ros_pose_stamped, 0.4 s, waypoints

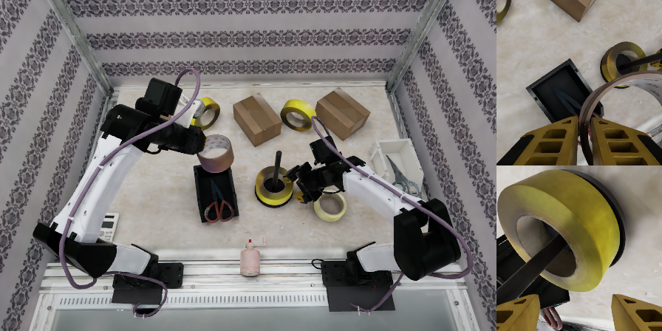R 240 -125 94, 16 54 -82, -66 -56 -50, 47. L 271 134 305, 37 -39 -84, -41 -88 24, 7. Camera -169 3 961, 49 1 -87, -1 -100 -1
right_pose: {position: {x: 0.2403, y: -0.1252, z: 0.0942}, orientation: {x: -0.882, y: 0.365, z: 0.031, w: 0.296}}
right_gripper: {position: 0.0474}
left_pose: {position: {x: 0.2710, y: 0.1344, z: 0.3049}, orientation: {x: 0.944, y: -0.175, z: 0.225, w: 0.167}}
left_gripper: {position: 0.0073}

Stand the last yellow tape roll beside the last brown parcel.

right_pose: {position: {x: 0.2284, y: -0.1258, z: 0.0950}, orientation: {x: -0.885, y: 0.369, z: 0.056, w: 0.280}}
right_gripper: {position: 0.0478}
left_pose: {position: {x: 0.2712, y: 0.1343, z: 0.3052}, orientation: {x: 0.944, y: -0.176, z: 0.226, w: 0.167}}
left_gripper: {position: 0.0000}
